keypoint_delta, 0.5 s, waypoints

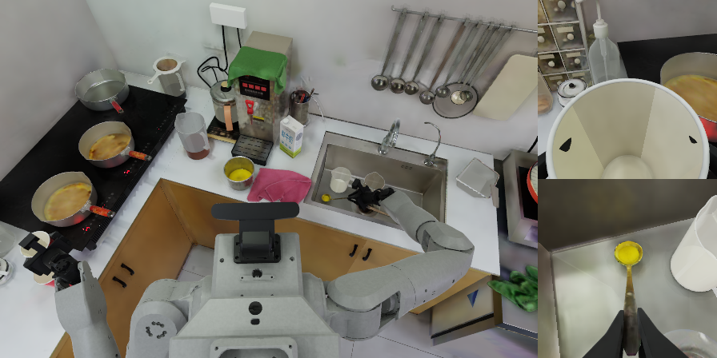R 372 1350 784, -60 68 41, 57 0 82, 10. L -750 995 399, -81 33 48, 51 -1 86, 81. Camera 1492, -1 83 55, 100 1 0

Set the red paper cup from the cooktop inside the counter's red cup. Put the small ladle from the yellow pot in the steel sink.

R497513503505500507497500495 L499506487493500490504500501
